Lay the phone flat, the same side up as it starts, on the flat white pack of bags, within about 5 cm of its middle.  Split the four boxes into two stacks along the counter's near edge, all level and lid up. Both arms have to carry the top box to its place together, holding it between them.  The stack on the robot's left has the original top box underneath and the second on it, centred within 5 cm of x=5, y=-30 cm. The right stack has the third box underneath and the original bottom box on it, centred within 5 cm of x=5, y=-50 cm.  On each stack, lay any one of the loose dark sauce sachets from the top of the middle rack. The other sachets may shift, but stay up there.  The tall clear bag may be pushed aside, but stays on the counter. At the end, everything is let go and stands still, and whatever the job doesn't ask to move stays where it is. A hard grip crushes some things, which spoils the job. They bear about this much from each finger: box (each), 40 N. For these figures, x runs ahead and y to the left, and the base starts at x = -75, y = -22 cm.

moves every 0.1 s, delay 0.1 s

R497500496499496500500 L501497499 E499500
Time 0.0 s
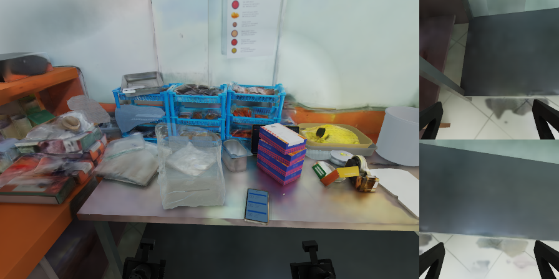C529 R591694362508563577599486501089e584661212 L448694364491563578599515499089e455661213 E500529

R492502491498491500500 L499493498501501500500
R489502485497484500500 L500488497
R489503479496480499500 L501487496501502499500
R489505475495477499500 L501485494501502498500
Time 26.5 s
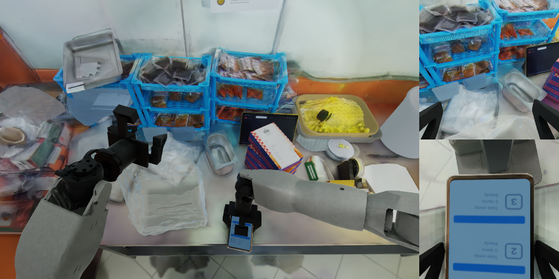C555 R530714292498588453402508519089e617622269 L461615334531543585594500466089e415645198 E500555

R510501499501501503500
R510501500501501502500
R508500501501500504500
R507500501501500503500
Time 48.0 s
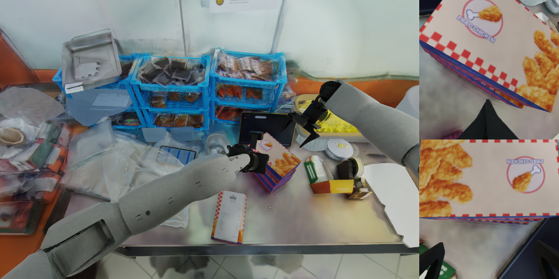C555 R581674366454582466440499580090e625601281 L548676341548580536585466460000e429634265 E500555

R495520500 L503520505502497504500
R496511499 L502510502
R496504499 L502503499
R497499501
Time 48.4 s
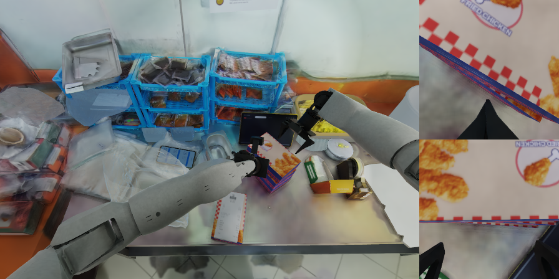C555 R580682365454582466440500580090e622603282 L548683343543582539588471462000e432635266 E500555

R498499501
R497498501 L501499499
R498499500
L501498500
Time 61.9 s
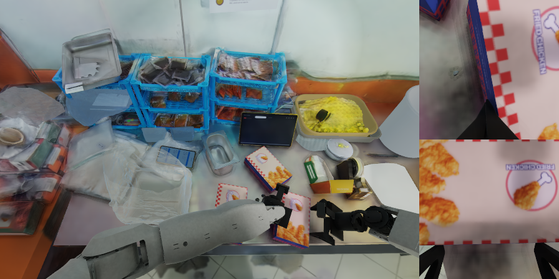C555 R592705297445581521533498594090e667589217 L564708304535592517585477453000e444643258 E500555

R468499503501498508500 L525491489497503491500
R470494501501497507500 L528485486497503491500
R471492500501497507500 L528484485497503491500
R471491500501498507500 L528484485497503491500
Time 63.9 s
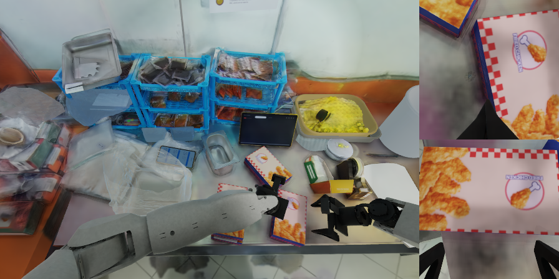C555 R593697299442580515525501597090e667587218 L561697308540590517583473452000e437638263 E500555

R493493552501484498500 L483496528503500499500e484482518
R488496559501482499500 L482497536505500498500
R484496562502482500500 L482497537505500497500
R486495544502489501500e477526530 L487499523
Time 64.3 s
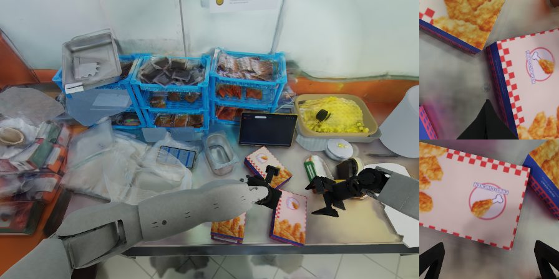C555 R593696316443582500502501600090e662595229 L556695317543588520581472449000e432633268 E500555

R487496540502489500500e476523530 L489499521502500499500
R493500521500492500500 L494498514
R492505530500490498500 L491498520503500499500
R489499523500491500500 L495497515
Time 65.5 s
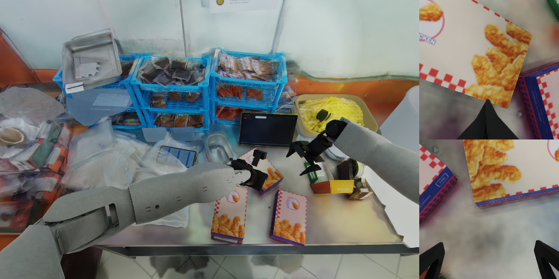C555 R587695350451585480461500592090e636610263 L550696335550583524578470445000e428627275 E500555

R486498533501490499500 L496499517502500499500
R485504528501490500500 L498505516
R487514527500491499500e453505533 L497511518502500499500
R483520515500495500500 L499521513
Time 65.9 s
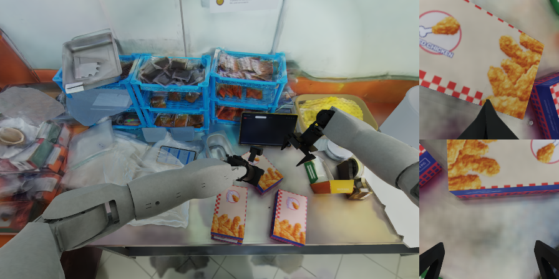C555 R585697361456586475450500587090e624611274 L547698341550582526577470444000e428626276 E500555

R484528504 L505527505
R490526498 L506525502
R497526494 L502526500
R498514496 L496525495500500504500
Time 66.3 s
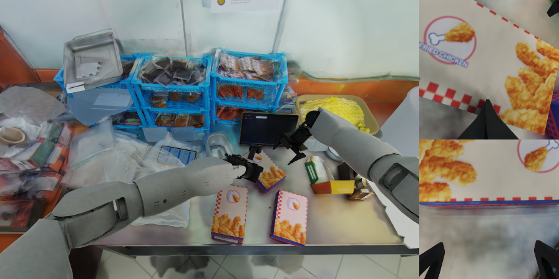C555 R580705365456586474447499585090e612613281 L551702346554579528576468443000e432626277 E500555

R499505498 L491523492499500505500
R498500499 L488522490498500505500
R497500499 L488522490498500505500
R498500499 L489522489498500505500
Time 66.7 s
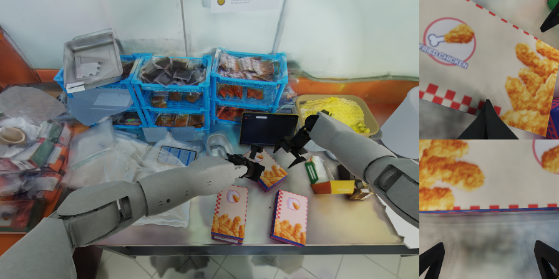C555 R581708363456586473448500585090e611615280 L552702347555578529575468443000e434626277 E500555

R497500499 L489522489498500505500
R497499499 L489522489498499505500
R498499500 L488522490498499505500
L488522490498499505500
L488522490498500505500
L488522490498499505500
L488522489498499505500
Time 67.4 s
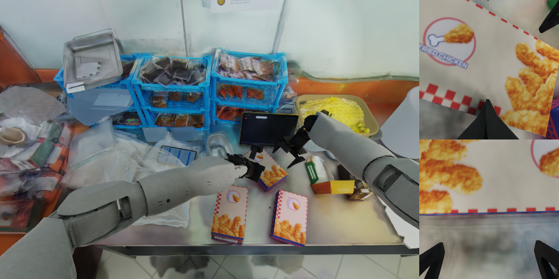C555 R581708363456586473448500585090e610615281 L552702347555578529575468443000e433626277 E500555

L488522489498499505500
R499499500 L489511491498500504500
R498498501 L490501491499500503500
R496499501 L490495491497498503500
R494499501 L489492493496496502500
R493499502500499500500 L488494497494491503500
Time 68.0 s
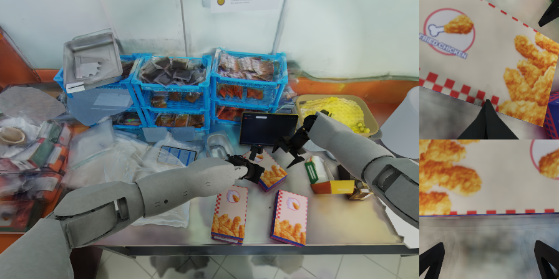C555 R580708363456586473447500585090e610615281 L550702345552581528577470444000e432626277 E500555

R493499503 L486496499493487504500
R493498503 L486500497492487505500
R494497503 L489503492493489504500
R495498502 L494515494495493502500e507511488
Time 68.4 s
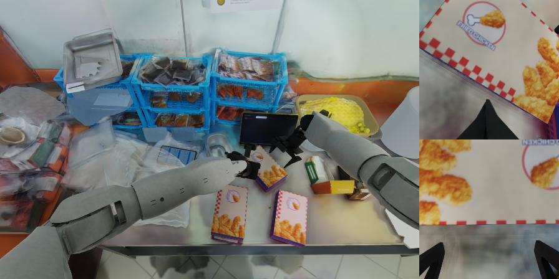C555 R577708364456586473447500585090e608615282 L544700345542586529587470461000e431628274 E500555

R496498502 L498525496497497501500e510511489
R497499501 L498530497
R498499501 L501526495
L502513498
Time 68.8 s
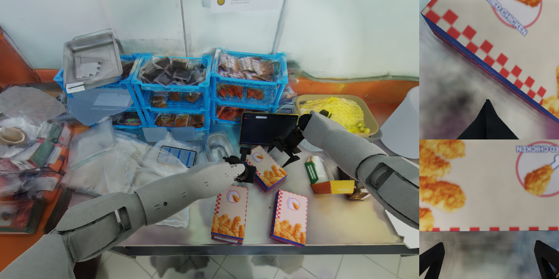C555 R575708365456586473446499584090e607615282 L541709344539588527589471466000e434632271 E500555

R501498501 L502502501
R501498501 L501498501
R501498501 L500498501
L500498501
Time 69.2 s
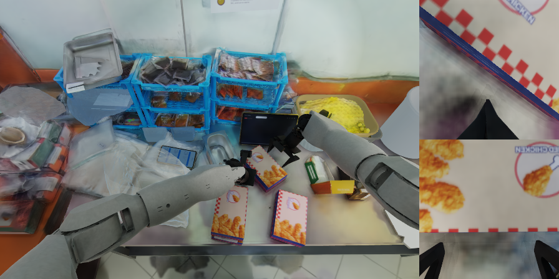C555 R575708365456586473446499584090e607615282 L542712344539588527589471466000e435632271 E500555

L500498501
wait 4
R492499495 L510497506501499499500
R483499490500499500500 L519496513
R477499489500498502500 L524491512501500498500
R479501489500498503500 L524486508501501496500
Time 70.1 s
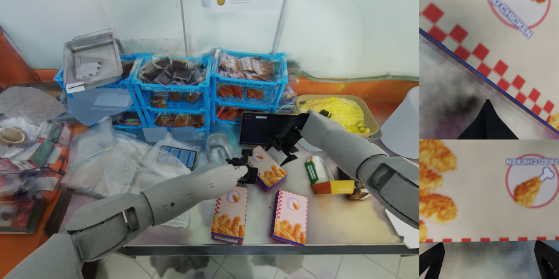C555 R571707365457586473446499584090e608615282 L545712346538588528590471467000e438633271 E500555

R481498490499498504500 L521479508502500494500
R476493490499498505500 L523472510503500493500
R477483490498497505500 L522463509503500493500
R479476490498497506500 L521454508502501493500
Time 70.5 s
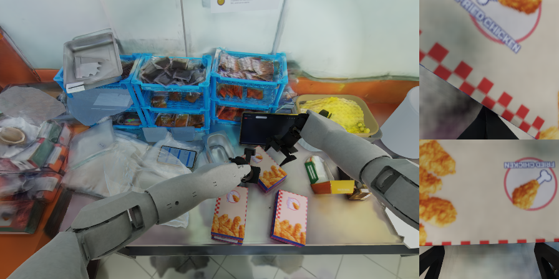C555 R571705364457586474447499585090e611615280 L546712346538588527590472467000e440633272 E500555

R481467489498497507500 L521443507502501492500e496496502
R481461489498498507500 L519438507503501492500e495496502
R482463486498499506500 L521441504503501491500
R484470481497500506500 L522447499502502491500
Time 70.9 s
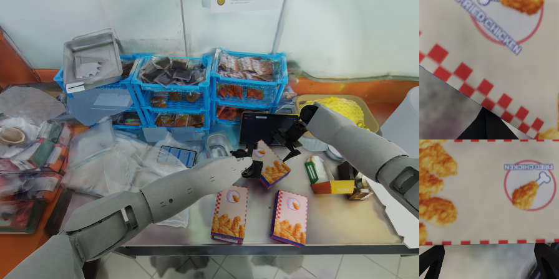C555 R571692363454585474448498585090e619612277 L547699346539588527590471467000e437632271 E500555

R487482469496505508500 L523459490501503491500
R491491458496510509500 L526468482500504491500
R495499448496513509500 L531476471498506491500
R493504454496509507500 L530479477498505491500
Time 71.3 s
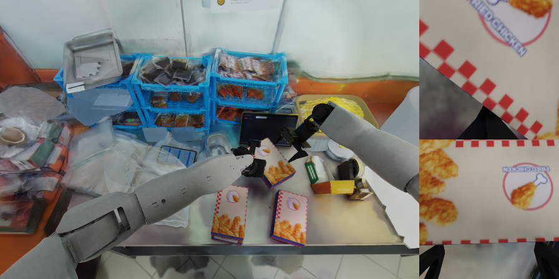C555 R574684356447582479459497591090e631610268 L548692342541588525588469464000e434632271 E500555

R493503453496510508500 L532480472498506490500
R487499465497507507500 L528478483500504491500e499494506
R490497457497510508500 L532477474499506491500e501495505
R488497465498507506500 L530476482499505492500
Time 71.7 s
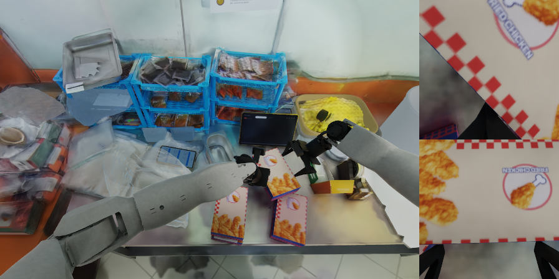C555 R578686343441580485474498596090e644609253 L550693333543588521586467461000e433633269 E500555

R490495460498511508500 L533476474499505492500
R488496465498507507500 L532478478499504491500
R491497457498510506500 L536480466498506493500
R488497463498507505500 L534480473498505493500e507496507
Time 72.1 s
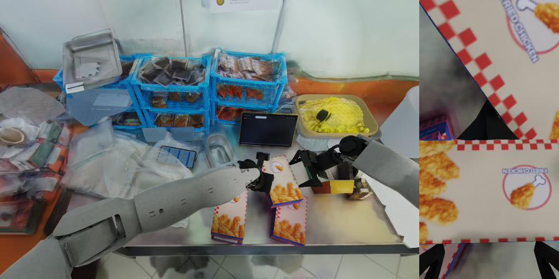C555 R581686333437578495490498599090e653605241 L552692327543588520585468459000e432633269 E500555

R491495459499510505500 L538479465497506494500e510497507
R489494467499508505500 L536477475498505492500
R490492463500511505500 L539476468498505494500
R489494466499507504500 L536478471498505493500
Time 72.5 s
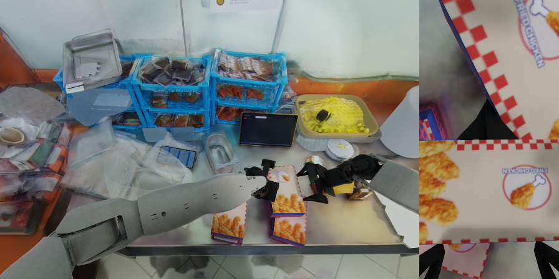C555 R584687321437578505506498600090e660599229 L555693320540590518585471457000e433633270 E500555

R490492461499510504500 L540480461498505495500e516499506
R488493466498508505500e510485476 L537481467497505494500e512495510
R489493463500510505500e511481474 L538481464497506495500
R489493463501512505500 L540481464497506495500
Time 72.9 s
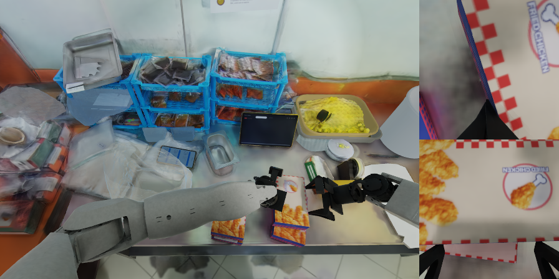C555 R587687309440579514521499598090e666591219 L558693312536592518586475456000e436633271 E500555

R487500467500508504500 L538489465497506494500
R487507474498502505500 L537497467496506492500e515500504
R480508489500499506500 L531501477497504492500e511498505
R476507496501498507500 L527501483497503492500
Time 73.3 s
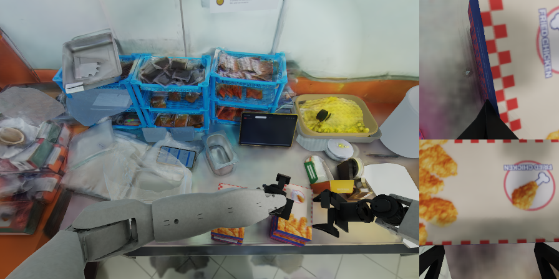C555 R591692299444580520533499595090e668585213 L562696306533593517586478454000e439633271 E500555

R475498502502498507500 L525492488497503492500
R475494502502498507500 L526487487497503491500
R475492500502498507500 L526486486497503491500
R476492499502498507500 L526486485497503492500
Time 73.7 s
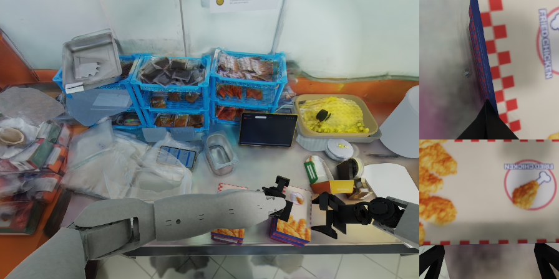C555 R591694300444580521533499595090e668587213 L562698307533593518586478453000e440633272 E500555

R476492498502498506500 L526486485497503492500
R476492498501498506500 L526486485497503492500
R476492498501498506500 L525486485497503492500
R476492498501498506500 L525486485497504492500
R485498495500499504500 L514491491498502494500
R494503493499500501500 L503496498499501497500
R499502492 L497495500500501497500
R505500492500499501500 L492495503500501498500
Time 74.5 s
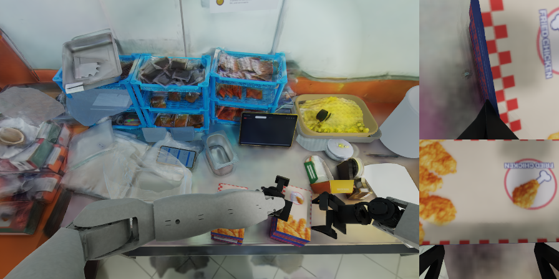C555 R591695300444580521533498594090e668587213 L562698307535592518585477454000e439633272 E500555

R508493493 L490490503
R510489493 L489486505e488486512
R513482494 L493480508500500500514e491483516
R513478495 L495474516501500501511
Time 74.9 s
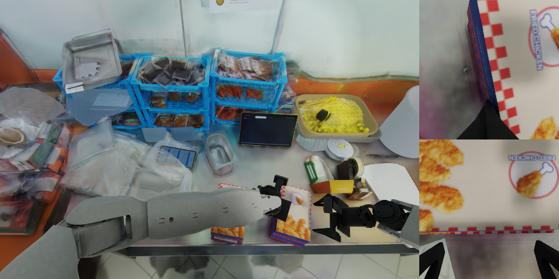C555 R593693297443579520532499595090e669583212 L561695306537591516584474453000e436630273 E500555

R517472493 L492466525502499501527
R521468492 L490460527501500500518
R525468486 L479461534501500501518e481468524
R528471484 L468464542502499502509e474462525
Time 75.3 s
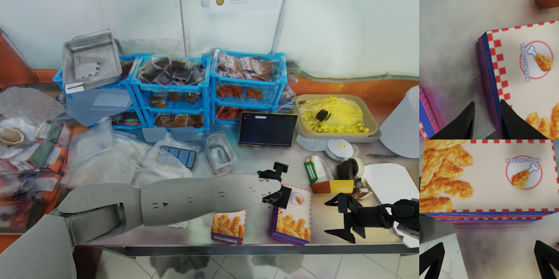C555 R599683294442579520532499595090e672571211 L559683314537591517584474453027e433624279 E500555

R529474480 L460464549504498502512
R528476479 L459463551504498501509
R522481482 L460465545503499501512e471459517
R517485488 L462467541502499501508e473456518
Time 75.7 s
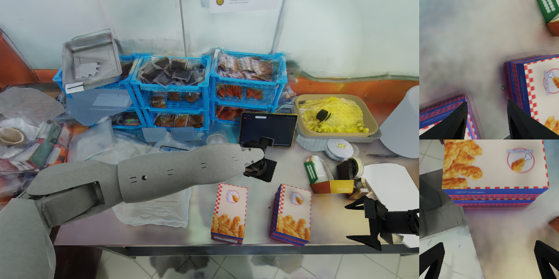C555 R609674288442579521532499595090e675554209 L545670331535591521586477454041e423612287 E500555

R508491494 L461463545503499502512e474455516
R501495496 L460458552504498502509
R498498498 L461461549503498501512
R497498498 L462465544502498501508
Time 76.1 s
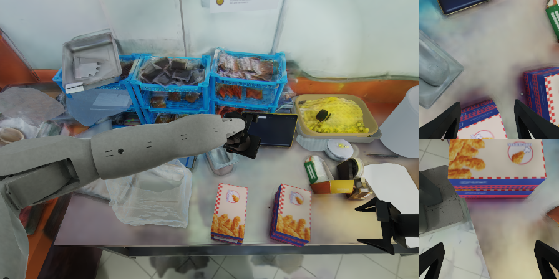C555 R613671286443580521532498595090e675547209 L532656347534591524587480454055e414598292 E500555

R497498499 L461468543502498501512e480459508
R498498499 L461468543502498501509e482456509
L460461548503499501512e484456508
L457454554504497501508
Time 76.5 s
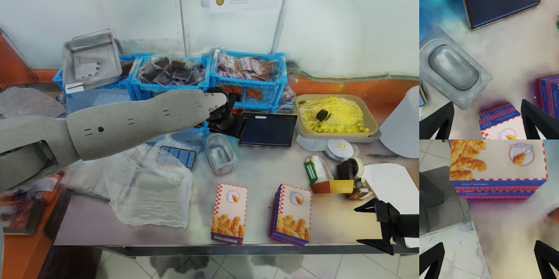C555 R612671285443579520532499595090e675547209 L519648361533591525587481455068e408586294 E500555

L458457551504497502512
L462464544503498502508
L462472543503498502510e494470504
L461474546504497502507e496469505
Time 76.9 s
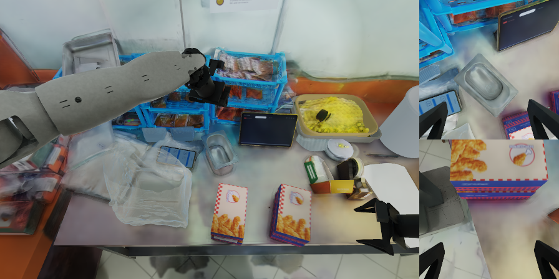C555 R612671285443579520532499595090e675547209 L505633380531590530589484456081e404575296 E500555

L457477552506496503508
L458479556508495503505
L459495552508495504500
L461506549508495504500
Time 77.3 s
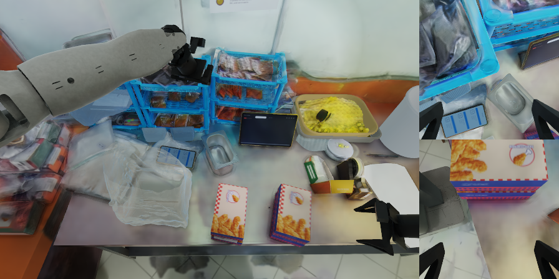C555 R612671285443579520532499595090e675547209 L489625401526588540591491460088e404568297 E500555

L467511543507495504500e511497507
L471509540507495503500e513498508
L479505530505496502500
L485499524504497501500
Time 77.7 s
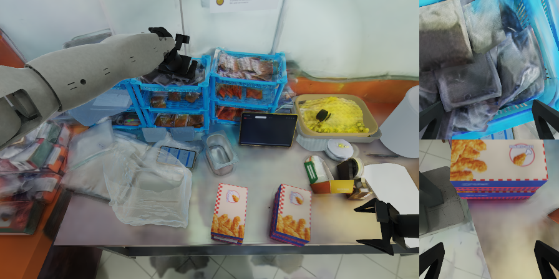C555 R612671285443579520532499595090e675547209 L475631417518585549594500466088e407569299 E500555

L494499511
L500498503
L501498499
hold
